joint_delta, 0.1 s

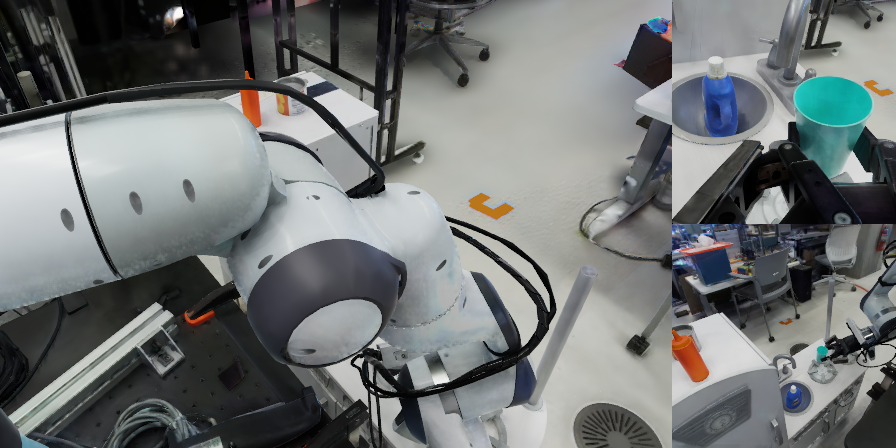R joints -14 88 -1 -75 100 116 7, 626 48 107, 48 79 -37, 87 -45 17, 43. Camera 161 -345 913, 44 61 -66, 81 -58 0

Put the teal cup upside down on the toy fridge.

R478408490400459411247460
